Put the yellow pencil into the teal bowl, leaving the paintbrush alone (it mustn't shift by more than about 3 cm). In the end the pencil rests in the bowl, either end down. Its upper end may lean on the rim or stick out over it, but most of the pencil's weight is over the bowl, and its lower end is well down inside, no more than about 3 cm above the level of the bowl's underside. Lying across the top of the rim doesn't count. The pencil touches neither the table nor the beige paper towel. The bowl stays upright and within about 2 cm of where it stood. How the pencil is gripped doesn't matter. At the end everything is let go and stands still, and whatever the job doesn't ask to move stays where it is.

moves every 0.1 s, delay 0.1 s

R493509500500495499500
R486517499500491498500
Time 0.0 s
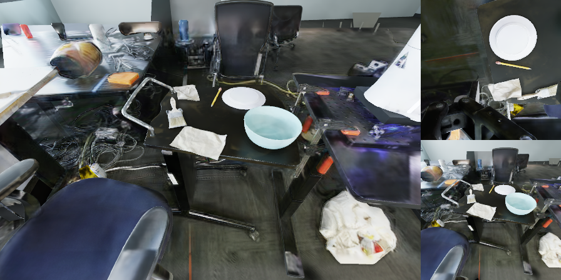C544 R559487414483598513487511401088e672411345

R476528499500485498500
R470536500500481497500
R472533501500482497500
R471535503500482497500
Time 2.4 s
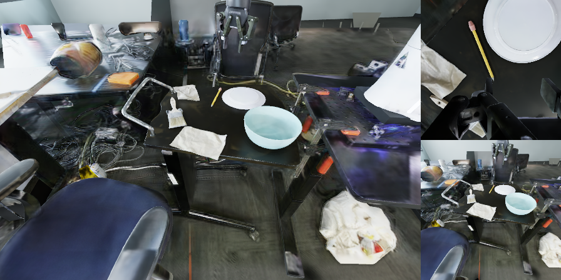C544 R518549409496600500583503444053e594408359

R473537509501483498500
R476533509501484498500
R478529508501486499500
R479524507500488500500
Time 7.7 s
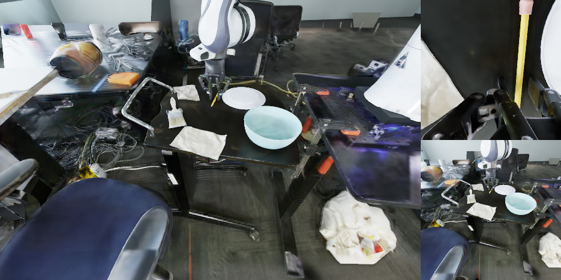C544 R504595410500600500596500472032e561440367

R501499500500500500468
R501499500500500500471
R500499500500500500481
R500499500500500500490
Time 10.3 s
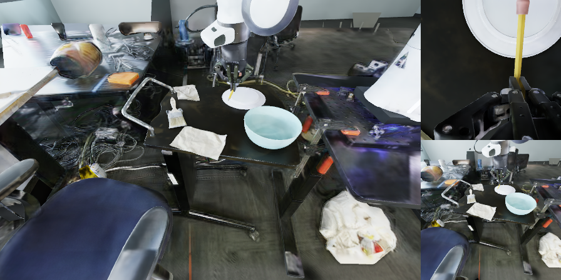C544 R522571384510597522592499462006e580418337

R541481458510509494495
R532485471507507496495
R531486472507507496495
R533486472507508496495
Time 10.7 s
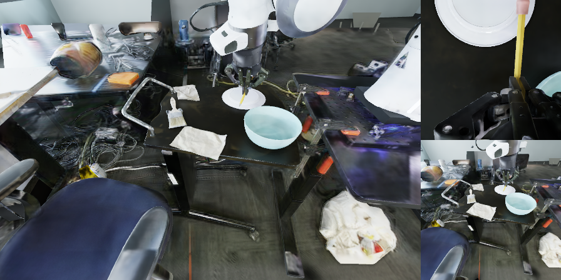C544 R529568374514595529591499458006e587416328

R536486468508508495495
R529488474506506496495
R528490474505506497495
R526491479505506497495
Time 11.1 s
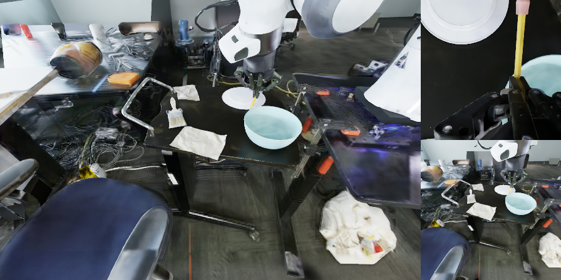C544 R537566364519592535589500454006e593414322

R526491481505506497495
R523492482504505497495
R519492486503504498495
R517493489503504498495
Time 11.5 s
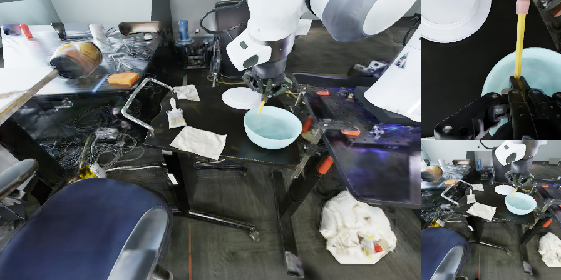C544 R542566358521590538587500451006e596413320

R515493492503504499495
R515493493502504499495
R514493493502504499495
R514494492502503498495
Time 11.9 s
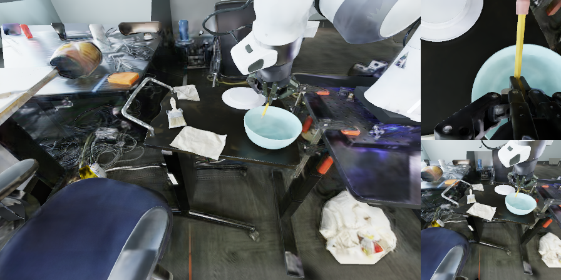C544 R544566356522590539587500450006e598413319

R514494492502503498495
R513494493502503498495
R512494495502503499495
R510494496502503499495
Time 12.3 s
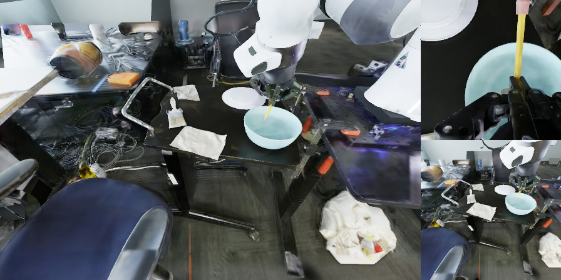C544 R546566354523589539587500450006e599413319

R509494498501503499495
R509494499501503499495
R509494499501503499495
R508494499501503499495
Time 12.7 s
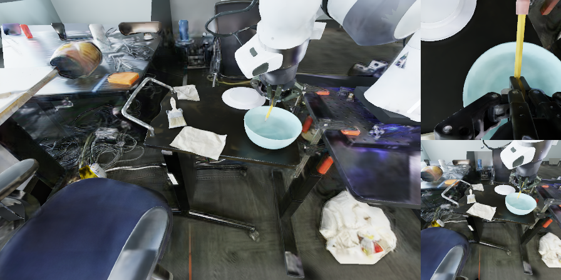C544 R546566354523589540586500449006e599412319

R507494499
R504495499
R503497499
hold
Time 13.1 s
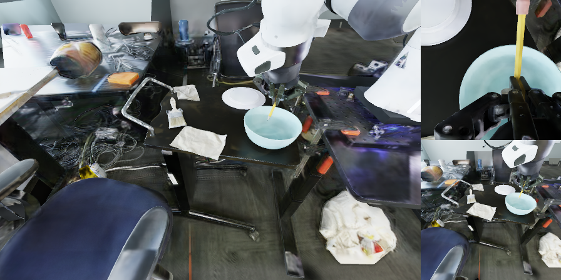C544 R548565353525589539585500447006e600411321

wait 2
R498501502
R498501502
R498501502
R498501502
R498501502
R498501502
R498501502
R499510500
R499519498
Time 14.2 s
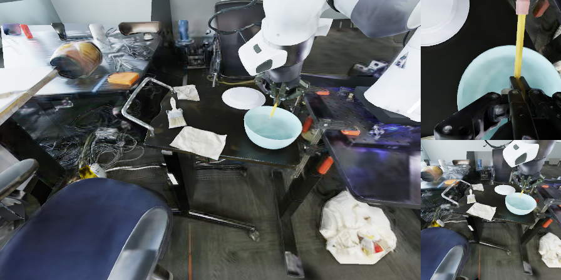C544 R549565353525588539585499447006e600411321

R499530496
R497540495
R496544497
R495545499
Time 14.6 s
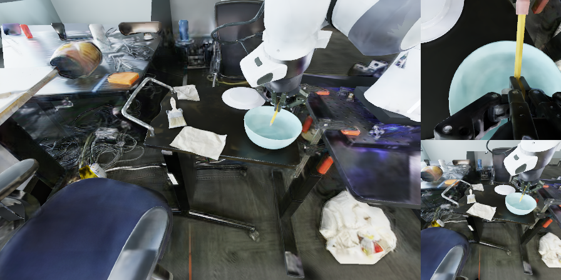C544 R550572352525588540585500447006e595416316

R494540500
R494536500
R493529500
R493524499
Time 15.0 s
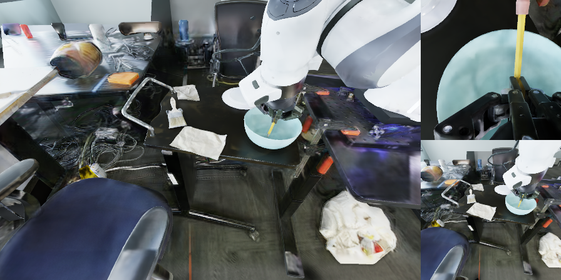C544 R550582352526587541585500447006e589423311

R494517498498499501526
R494512498497499501526
R495508497497499501525
R496506497497499501515
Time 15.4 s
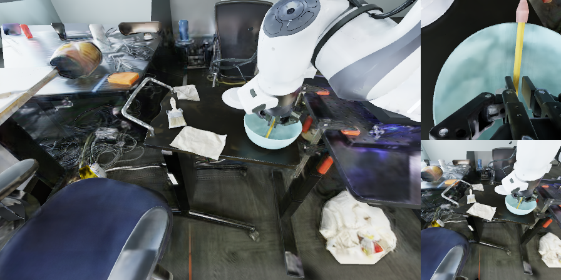C544 R550585352525587542585501447025e586426309

R496505497497500501507
R497505497497500501500
R497505498
R498504500
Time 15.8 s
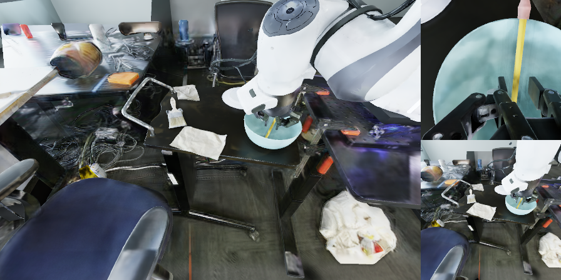C544 R549586352525588540585500447032e586426310

R499502500
hold
hold
hold
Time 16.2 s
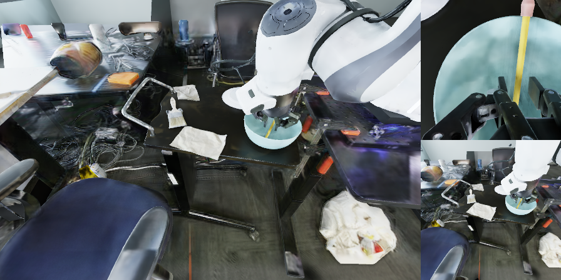C544 R549586352524589540585500447032e586426310

R498490497
R497481494
R496465492500500500508
R498450490500500499508
R502437491500500498540
R507429492500501498536
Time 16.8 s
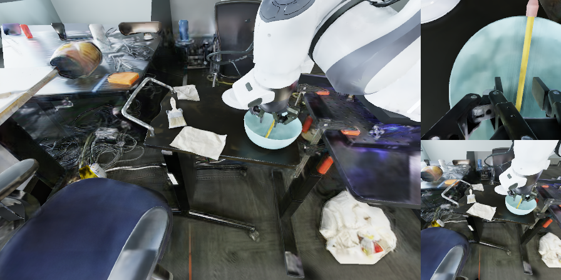C544 R544578351523588541586501449042e591421312

R513433495499502498540
R518440497498503498537
R521460497498503498528
R520476497498503499519
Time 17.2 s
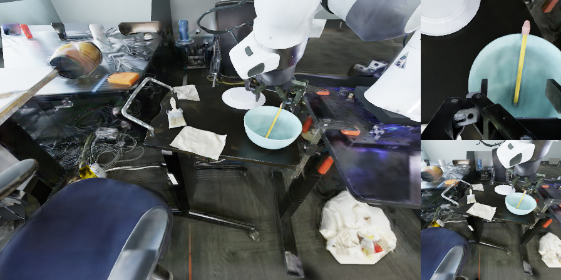C544 R543561350523588541586501450078e600411321

R519488497499503499510
R516494499
R514495500
R512495501
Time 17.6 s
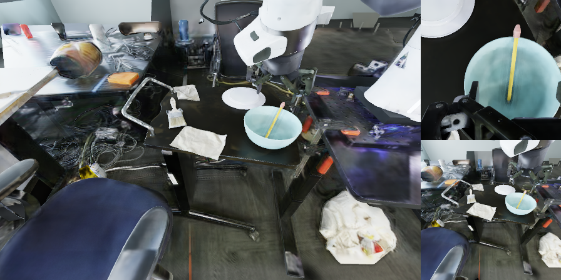C544 R545559350523589539586500448088e603407327

R510495500
R506496499
R503497499
hold
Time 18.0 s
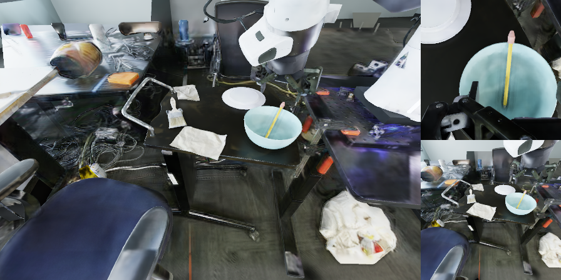C544 R547558350524588540585500448088e604406329

hold
hold
hold
hold
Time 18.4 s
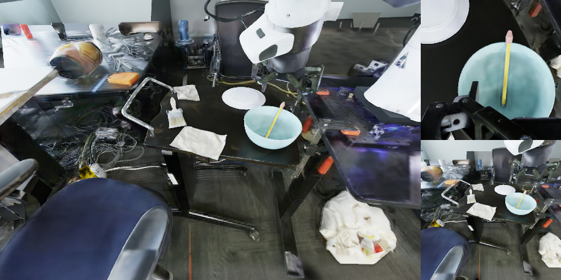C544 R548558350525588540585500447088e604406330

hold
hold
hold
hold
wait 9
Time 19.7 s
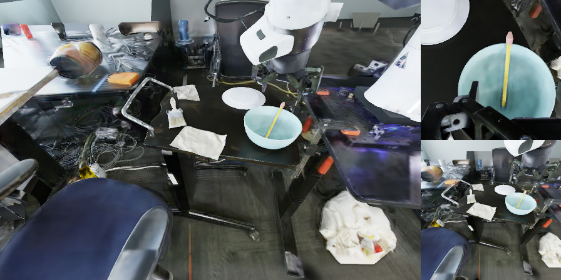C544 R548558350525588540585500447088e604406329

R498500499
hold
